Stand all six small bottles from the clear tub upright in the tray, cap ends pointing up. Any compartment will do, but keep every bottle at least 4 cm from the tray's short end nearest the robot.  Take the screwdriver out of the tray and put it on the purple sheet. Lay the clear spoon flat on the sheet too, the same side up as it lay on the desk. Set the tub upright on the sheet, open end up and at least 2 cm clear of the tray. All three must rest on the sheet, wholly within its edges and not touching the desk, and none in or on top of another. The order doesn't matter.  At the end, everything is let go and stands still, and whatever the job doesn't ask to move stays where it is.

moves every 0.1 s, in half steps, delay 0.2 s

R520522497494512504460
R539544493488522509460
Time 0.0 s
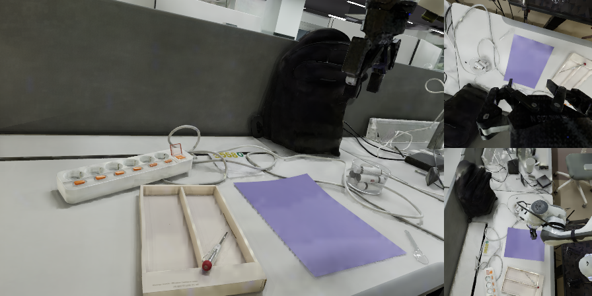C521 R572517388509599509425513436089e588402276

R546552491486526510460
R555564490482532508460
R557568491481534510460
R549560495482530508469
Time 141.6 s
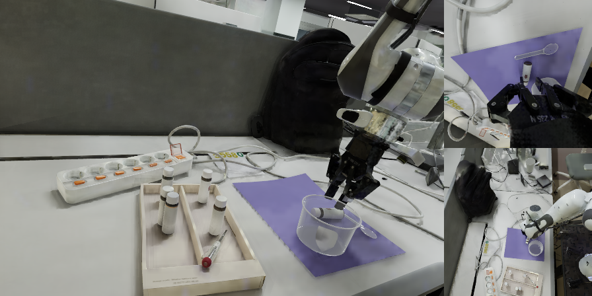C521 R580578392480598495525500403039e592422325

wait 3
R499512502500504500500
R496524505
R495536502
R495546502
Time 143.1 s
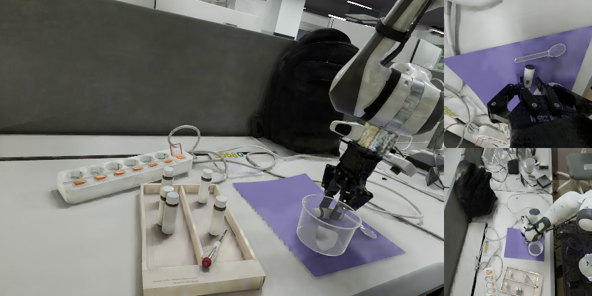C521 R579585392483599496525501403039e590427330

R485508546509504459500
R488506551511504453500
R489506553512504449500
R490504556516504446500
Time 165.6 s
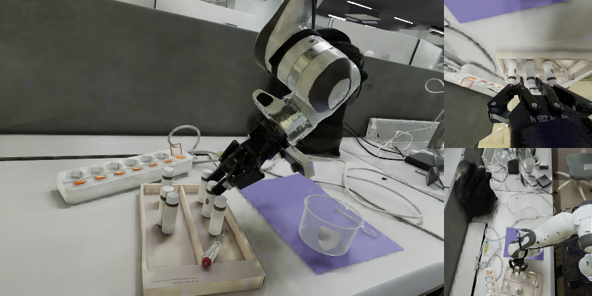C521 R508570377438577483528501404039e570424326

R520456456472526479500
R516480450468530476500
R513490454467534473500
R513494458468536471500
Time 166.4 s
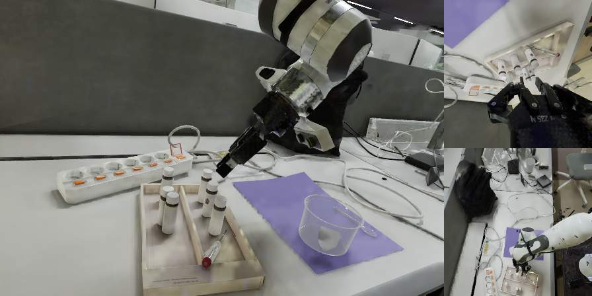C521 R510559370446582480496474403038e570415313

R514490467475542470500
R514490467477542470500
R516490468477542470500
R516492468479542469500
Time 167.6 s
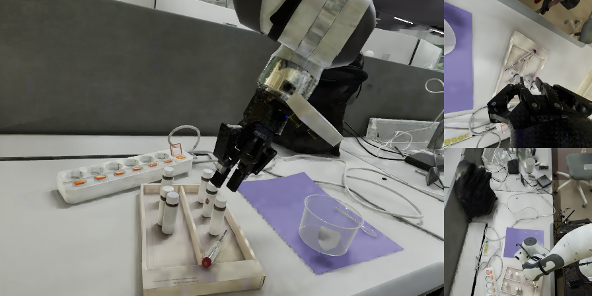C521 R512560357467592479427461445038e566411303

R513490471488548470500
R513490471489548471500
R513492471491548471500
R513492471491548471500
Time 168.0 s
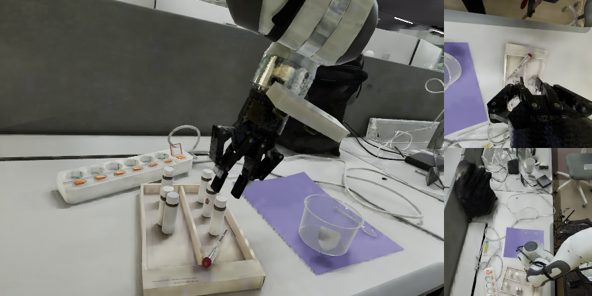C521 R513560353474594479411468468038e566410300

R512504473491548471500
R511514476493548472500
R509534482493546472500
R507546488495542473500
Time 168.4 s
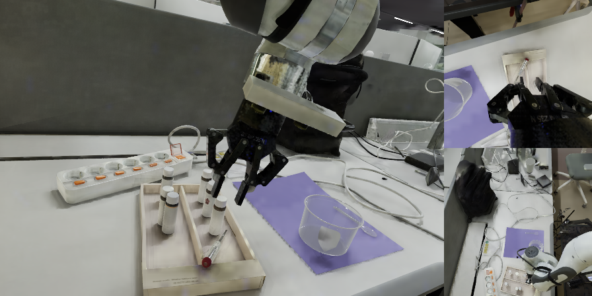C521 R513561348481596479402479493038e565409298

R505552493496536477500
R503554499497528480500
R501550503498522482500
R499542508499518485500
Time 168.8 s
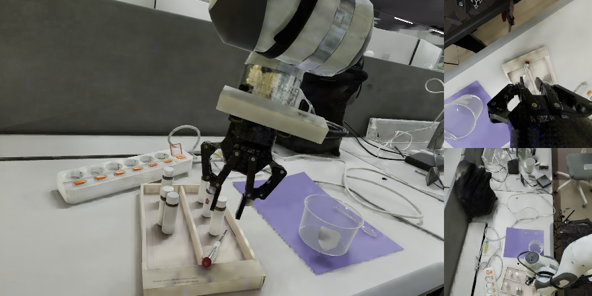C521 R514566345487597479402490514038e562410299

R497534509500514487500
R496530511500510489500
R496526511499510491500
R496526511499508491500
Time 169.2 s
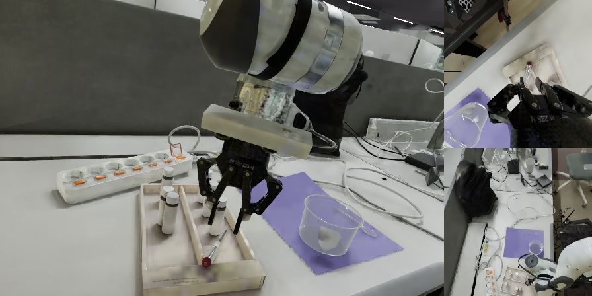C521 R514571344490597480403495523038e559413302

R496526511499510491500
R496520511501506492500
R496516511500504494500
R497510509
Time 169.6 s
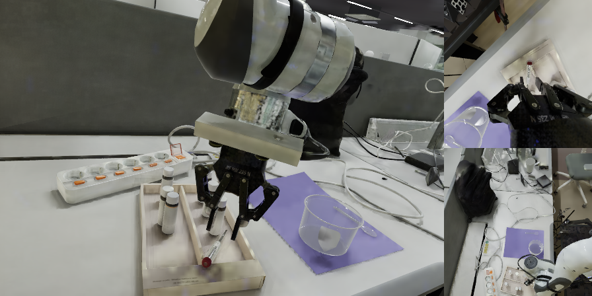C521 R514574344491597479404498529038e556415304

R498506510
R498504510
R498504510
R497504508
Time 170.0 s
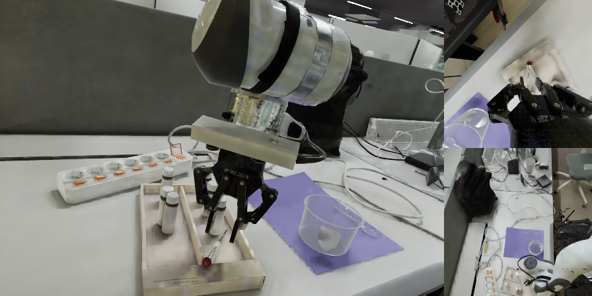C521 R514575344492598479405498531038e555415305

R499504504
hold
hold
hold
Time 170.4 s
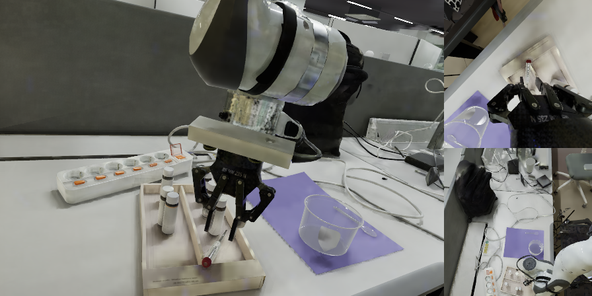C521 R513576346493598480405500530038e554416305

hold
R501498496
hold
hold
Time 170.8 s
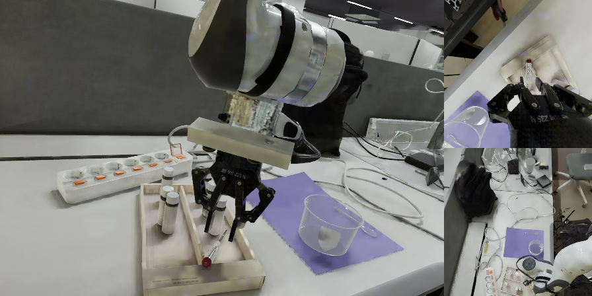C521 R514576346494598480405500530038e554416306

hold
hold
hold
R497510501500498500486
R495520502500498500486
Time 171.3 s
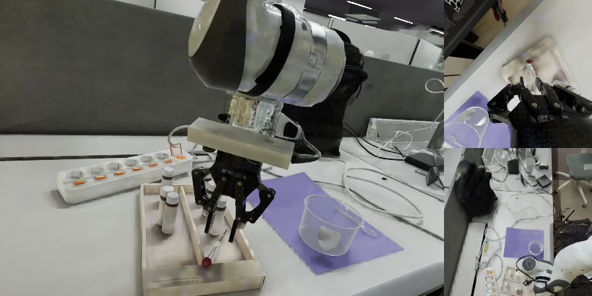C521 R514576345494598479405500530038e554416306

R495522502500498500488
R495528502
R494532504
R494532504
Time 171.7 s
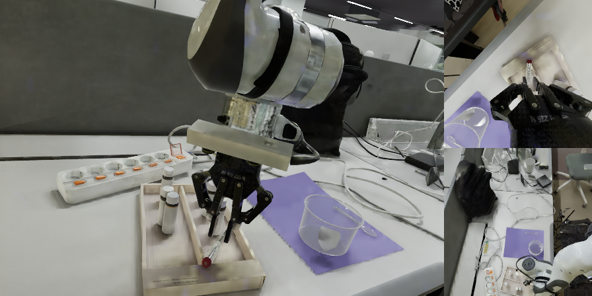C521 R514577345494598479405501530024e553417306

R494528504
R493526506
R493526506
R492528505505498504500
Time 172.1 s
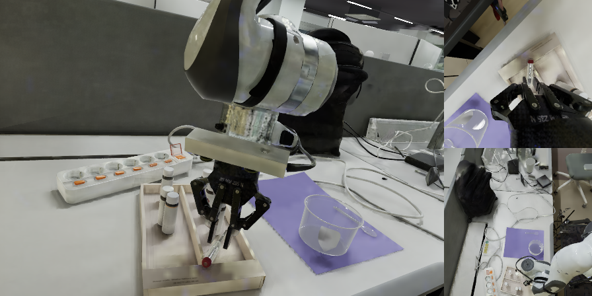C521 R514580345495597478405502530024e552419308

R492528505505498504500
R492524504
R494518504
R493512506
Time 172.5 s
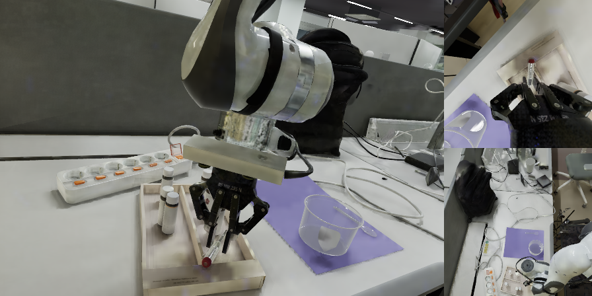C521 R514583345496598478405503530024e550420310

R493510506502500505500
R493508506502500505500
R494508504
R494508504
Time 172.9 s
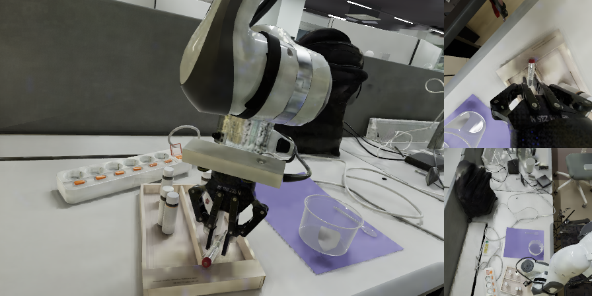C521 R514583345496598479404503529024e550421310

R497506503
R497504501
hold
hold
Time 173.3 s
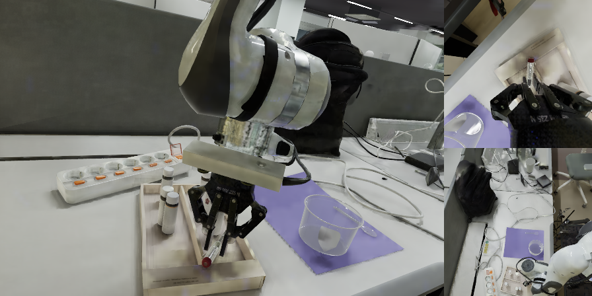C521 R513584346494598479404501529024e550422311

hold
R500498500500500500476
R500498500500500500476
R501498498500500500479
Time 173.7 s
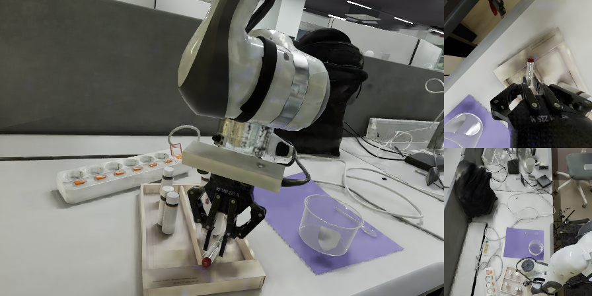C521 R513585346494598479404500529023e549422311

R501498498500500500487
R501498498500500500487
R501498498500500500487
hold
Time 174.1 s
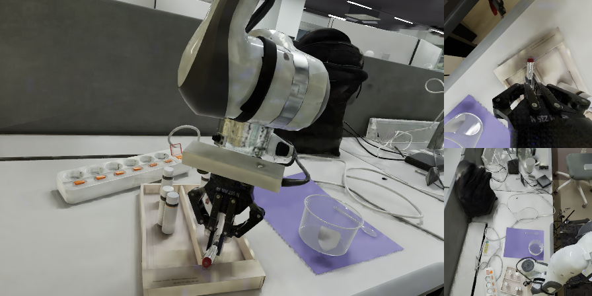C521 R513585346494598479404500529013e550421311

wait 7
R503476499
R505454498
R512434496
R520418492
R545412504
R568410512
R581436534502502494490
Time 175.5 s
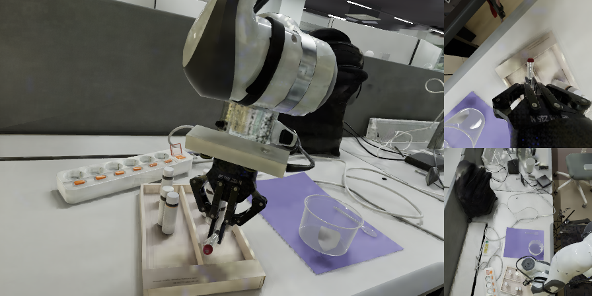C521 R513578347492598480404498529013e553418308

R583460552505504493490
R578484561505502491490
R573502567505502491490
R567510573505500491490
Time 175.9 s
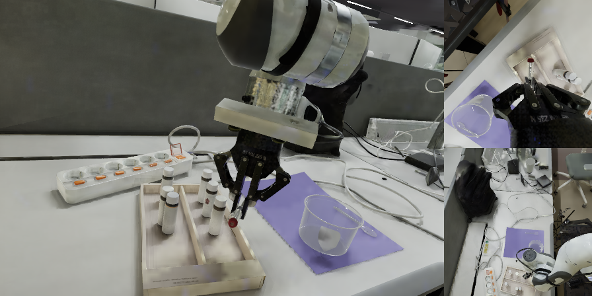C521 R522569353492598483405498531013e560412303

R561516584505500493490
R548518573505500493490
R548524577505500493490
R551528583507500492490
